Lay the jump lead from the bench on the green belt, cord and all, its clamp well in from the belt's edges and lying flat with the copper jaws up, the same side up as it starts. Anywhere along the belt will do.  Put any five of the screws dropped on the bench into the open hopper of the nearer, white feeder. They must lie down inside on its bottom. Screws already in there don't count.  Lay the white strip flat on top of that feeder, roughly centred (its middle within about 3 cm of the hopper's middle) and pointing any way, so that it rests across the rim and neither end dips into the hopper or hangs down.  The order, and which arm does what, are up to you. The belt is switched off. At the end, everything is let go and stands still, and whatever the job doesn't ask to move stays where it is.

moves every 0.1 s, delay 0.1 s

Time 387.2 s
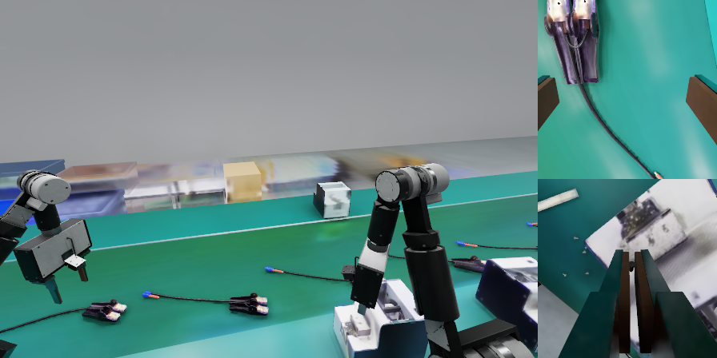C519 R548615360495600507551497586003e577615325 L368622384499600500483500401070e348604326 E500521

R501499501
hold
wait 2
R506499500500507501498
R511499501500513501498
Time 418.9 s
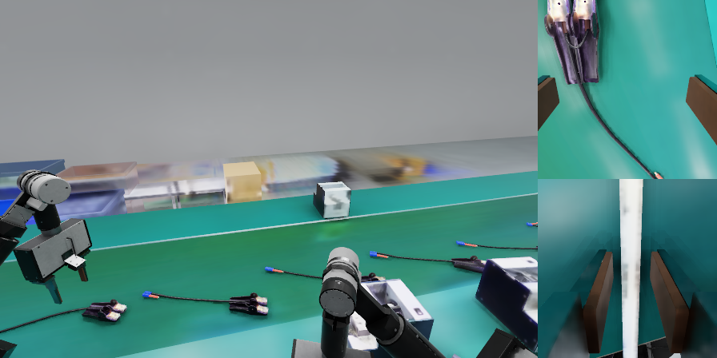C519 R525654331499600501598501479019e590630320 L368622384499600500483500401070e348604326 E500521

R500503500
Re495508492
R501501500e493509490
hold
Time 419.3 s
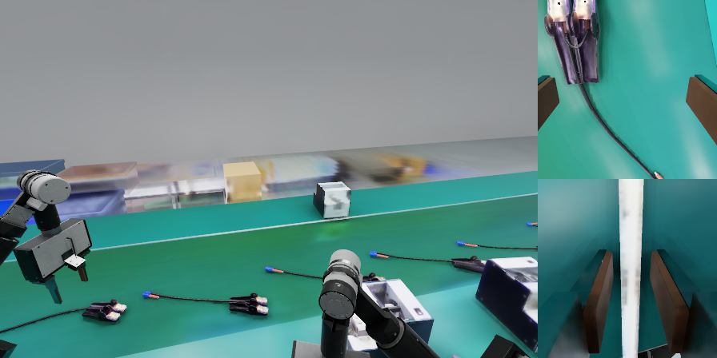C519 R525656331500600501598501479019e589632318 L368622384499600500483500401070e348604326 E500521

R500501500500500501487
R500500500500500500487
hold
hold
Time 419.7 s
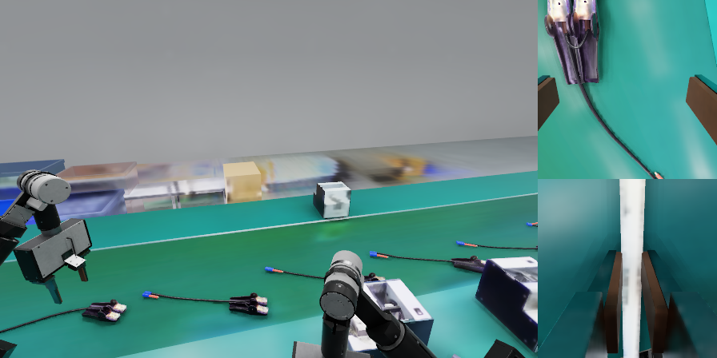C519 R525656331499600501598501479009e589633317 L368622384499600500483500401070e348604326 E500521

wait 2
R501493501500499500500
R503485503500498500500
R505480507501491501500
R507478510502484501500e500489508
R509477511502483500500e499489508
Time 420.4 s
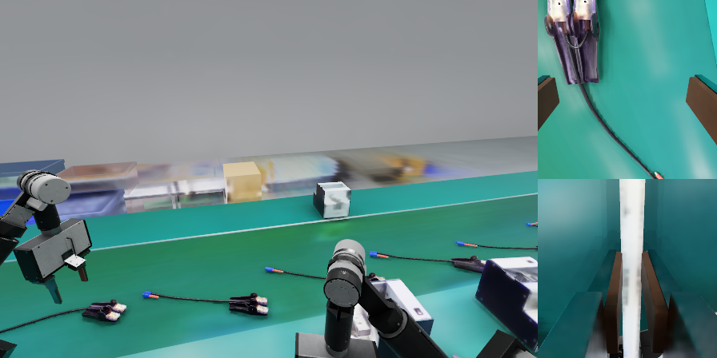C519 R527649333499600501599501490009e589629320 L368622384499600500483500401070e348604326 E500521

R508477510502484500500
R509478511502484500500
R510478512502483500500
R510478512502483500500e503488508
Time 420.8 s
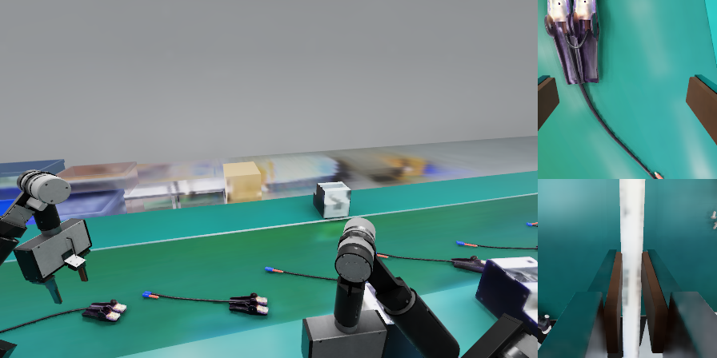C519 R531639338498600504599501517009e591623325 L368622384499600500483500401070e348604326 E500521

R510478512502484500500e501490506
R509480512502484501500
R511480513502483500500
R512480513502483500500
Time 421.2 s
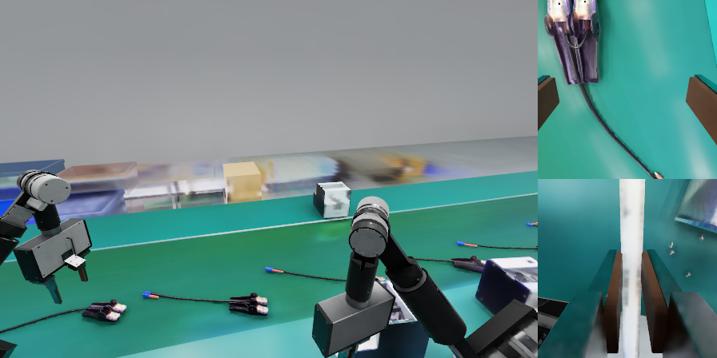C519 R535630343496600506591501542009e593617329 L368622384499600500483500401070e348604326 E500521

R512480513502484500500e497495502
R517472519501489500500
R520464525500493501500
R514473518
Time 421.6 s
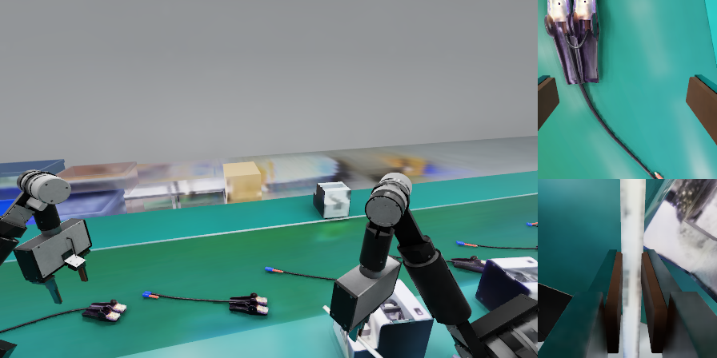C519 R542619351496600507580499561009e592613330 L368622384499600500483500401070e348604326 E500521

R507484509
R503493504
hold
hold
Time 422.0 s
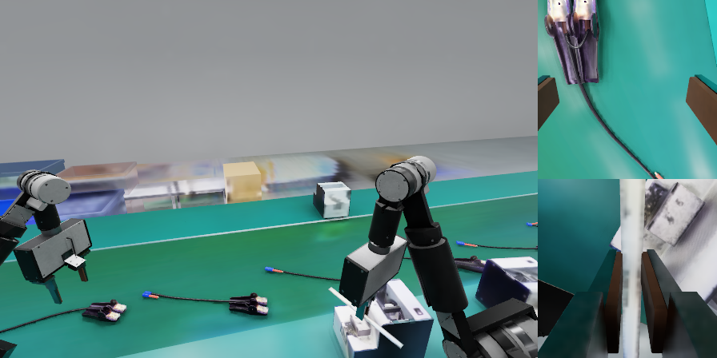C519 R545613355494600507579500562009e586611330 L368622384499600500483500401070e348604326 E500521

hold
R501499501e499499500
R503498505501500500500e498500500
R505498509501499500500e497500499
R508498511501497499500e495500498
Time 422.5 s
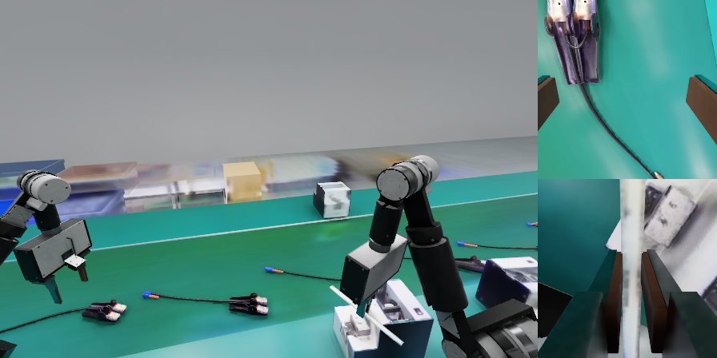C519 R547613357495600508578499562009e585611329 L368622384499600500483500401070e348604326 E500521

R511497513501497499500e494500498
R513498514500497500500e494500498
R516499514499497499500e493500497
R518500512499496498500e493500497
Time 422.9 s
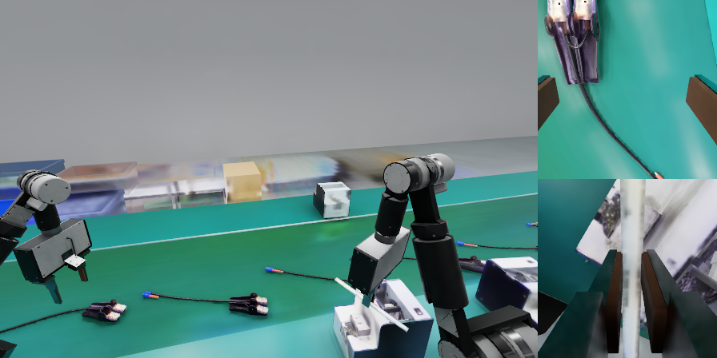C519 R552612363496600509575498566009e583611328 L368622384499600500483500401070e348604326 E500521

R518501510498496499500e493501497
R519503508497497499500e493500497
R518504505496497498500e494500497
R516504503496496499500e495500498
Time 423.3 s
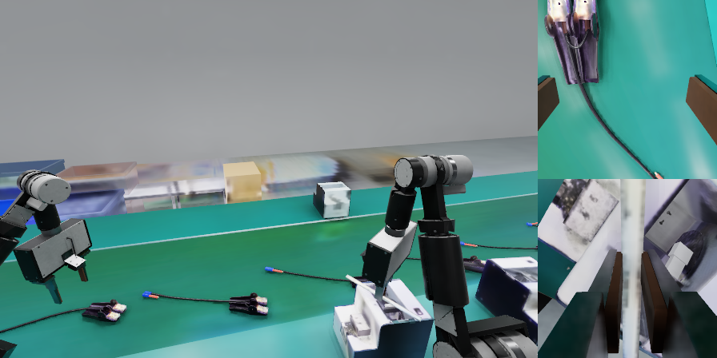C519 R561613367498600505572498570009e580612327 L368622384499600500483500401070e348604326 E500521

R514504501497497500500e496500498
R510503500497498499500e497500498
R505501500e498499499
Re499500500
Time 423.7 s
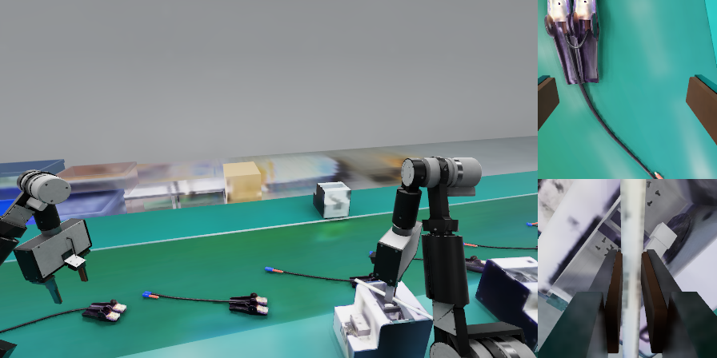C519 R566614368499600500569500573009e578612326 L368622384499600500483500401070e348604326 E500521

hold
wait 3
R500503500
R500505500
R500504500
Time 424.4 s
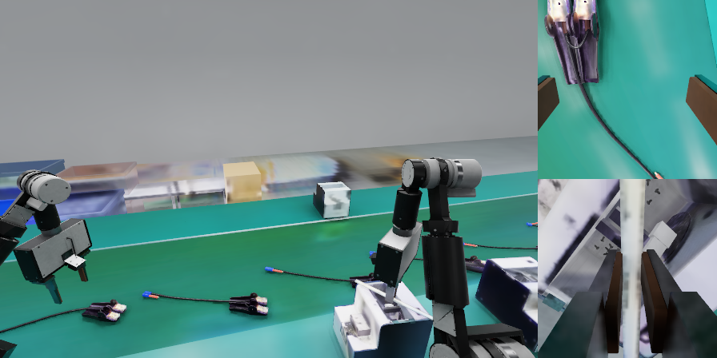C519 R566615368500600500569500573009e578612326 L368622384499600500483500401070e348604326 E500521

R500503500
R500502500
R500502500
R500501500500500500513
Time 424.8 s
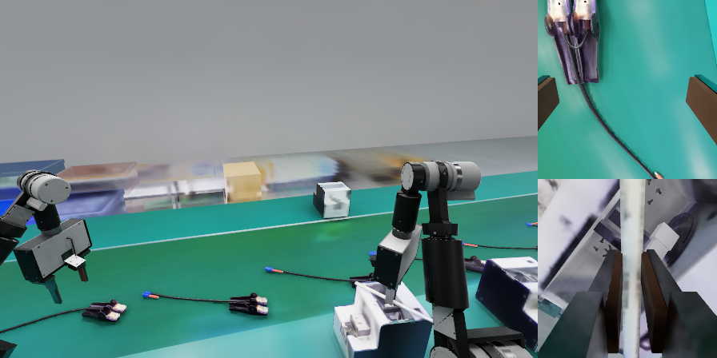C519 R566616368499600500569501573009e578613326 L368622384499600500483500401070e348604326 E500521

R500500500500500500513
R500500500500500500505
hold
hold
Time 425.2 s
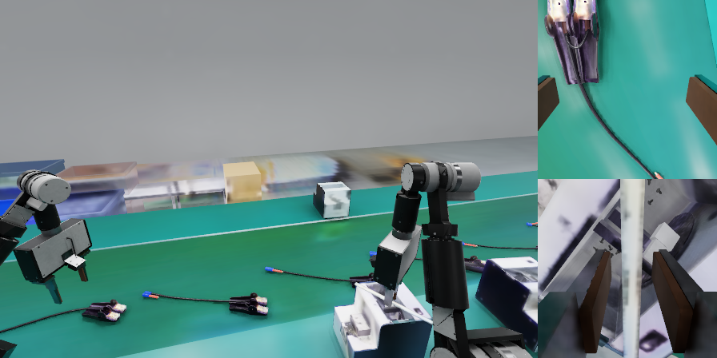C519 R566617368499600500569501573021e578613326 L368622384499600500483500401070e348604326 E500521

hold
R500494500500500500518
R500489500500500500518
R501491500501500502539
R501494499503500503535
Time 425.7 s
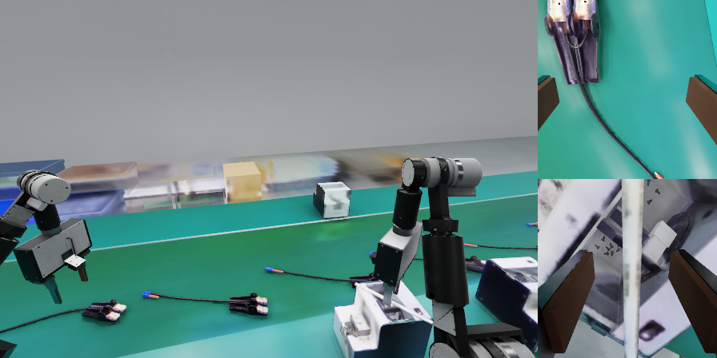C519 R566614368499600500569501573050e578612326 L368622384499600500483500401070e348604326 E500521

R501490498506500506513
R501485497508500509500
R502485496509500510500
R502485496509500510500
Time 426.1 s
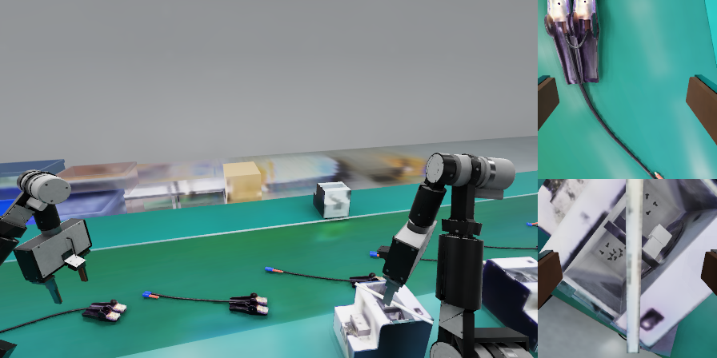C519 R567609366488599510568501573073e578612326 L368622384499600500483500401070e348604326 E500521

R502484496509500510500
R501484496509500510500
R501489497506500506500
R501493499504500504500e506501502
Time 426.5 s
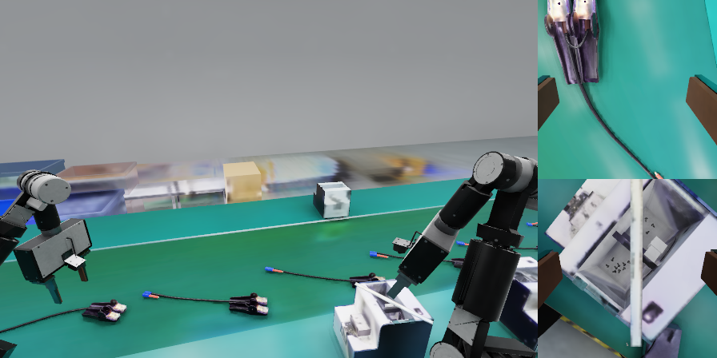C519 R567602365474594523568501573073e578612326 L368622384499600500483500401070e348604326 E500521

R500497500e506501502
hold
hold
hold
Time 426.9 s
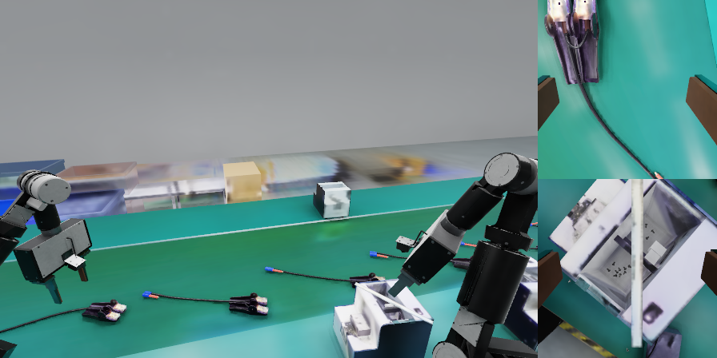C519 R567601365471592525568501573073e579613326 L368622384499600500483500401070e348604326 E500521

hold
hold
hold
hold
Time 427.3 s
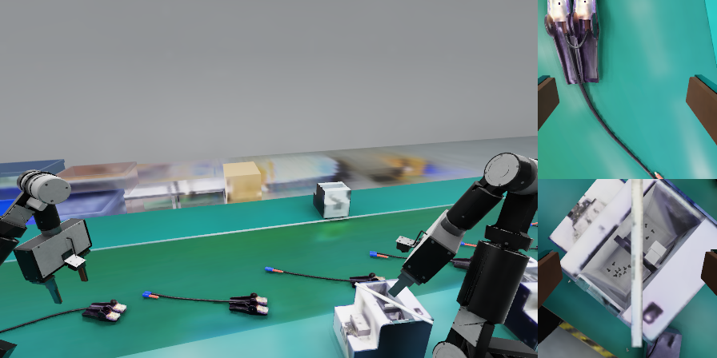C519 R567601365471592525568501573073e579613326 L368622384499600500483500401070e348604326 E500521

hold
hold
hold
hold
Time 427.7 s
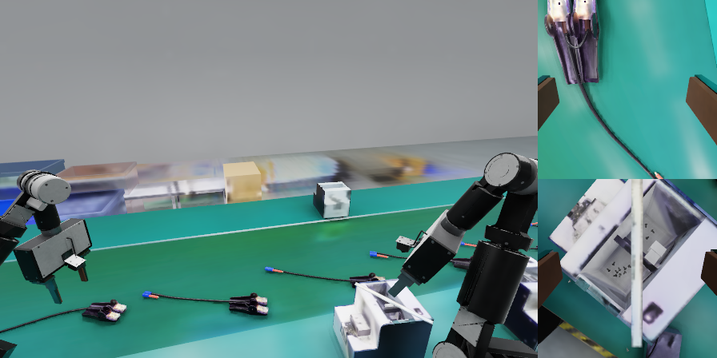C519 R567601365471592525568501573073e579613326 L368622384499600500483500401070e348604326 E500521

hold
hold
hold
hold
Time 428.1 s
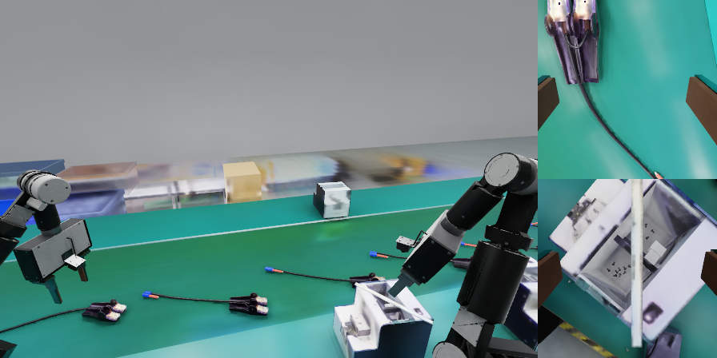C519 R567601365471592525568501573073e579613326 L368622384499600500483500401070e348604326 E500521

done
